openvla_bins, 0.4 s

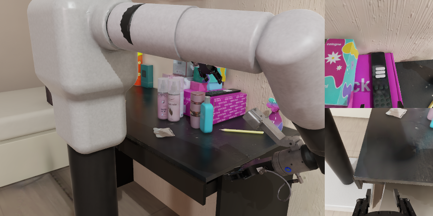R 197 178 774, -56 36 75, 74 -21 64, 43. L 208 -119 1168, 48 66 57, 59 24 -77, 66. Camera 411, 0 -95 -30

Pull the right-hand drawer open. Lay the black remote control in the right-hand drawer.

110 144 118 130 133 130 154 137 132 133 127 124 129 239
